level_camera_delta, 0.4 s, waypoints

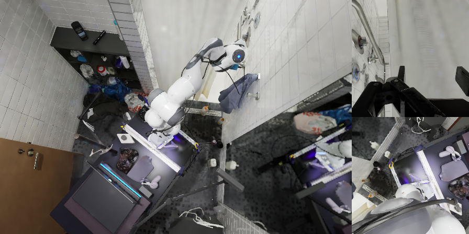R 316 1140 798, -1 75 66, -98 -12 13, 69. Camera 2084, 0 96 27, 100 0 0

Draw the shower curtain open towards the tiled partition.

R553476556516490490501
